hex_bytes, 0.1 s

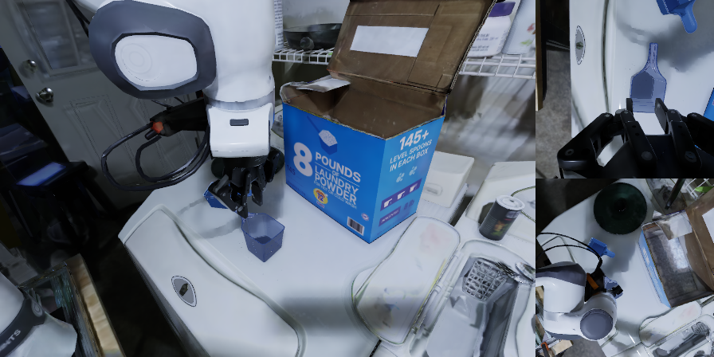R -56 297 359, -7 99 15, 66 -6 75, 35. Camera 436, -4 56 83, 100 8 0

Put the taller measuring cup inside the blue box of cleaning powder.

7FF7FB81B80080080099E
